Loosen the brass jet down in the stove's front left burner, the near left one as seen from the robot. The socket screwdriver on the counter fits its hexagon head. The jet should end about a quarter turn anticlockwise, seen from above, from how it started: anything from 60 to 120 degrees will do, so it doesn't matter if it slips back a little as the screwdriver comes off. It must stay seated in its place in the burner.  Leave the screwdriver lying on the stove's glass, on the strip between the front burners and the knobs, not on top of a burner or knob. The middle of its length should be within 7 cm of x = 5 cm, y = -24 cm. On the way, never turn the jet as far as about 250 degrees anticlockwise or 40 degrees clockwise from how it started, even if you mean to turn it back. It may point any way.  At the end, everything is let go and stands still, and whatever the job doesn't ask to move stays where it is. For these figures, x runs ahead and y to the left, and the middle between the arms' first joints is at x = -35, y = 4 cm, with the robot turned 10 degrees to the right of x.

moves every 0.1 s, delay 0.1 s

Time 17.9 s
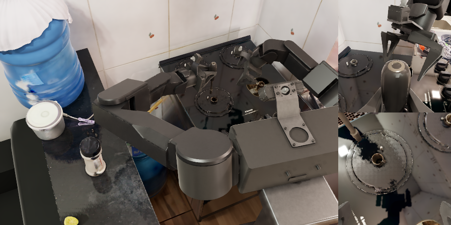C552 R569751496446584507512499599099e647710439 L542732485585517551551499414026e458686409

L511504506501502498490
L512503505501502498490
L511503507502501498490
L509502504
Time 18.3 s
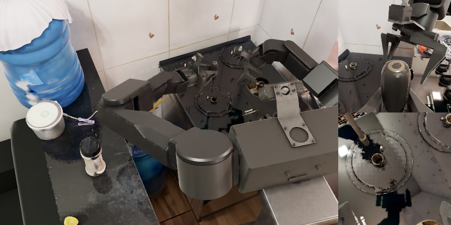C552 R569751496446584507512499599099e647710439 L543733487586515549550500413026e461688411

L507503502
L506502500
L506502500
L507502499
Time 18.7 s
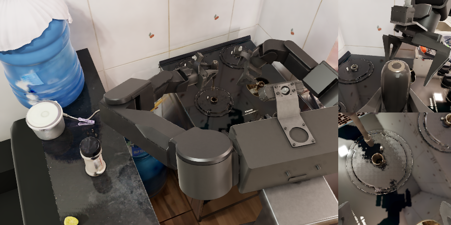C552 R569751496446584507512499599099e647710439 L544733488586514550550502413026e462688412

L507502499
L506501499
L503500500
hold
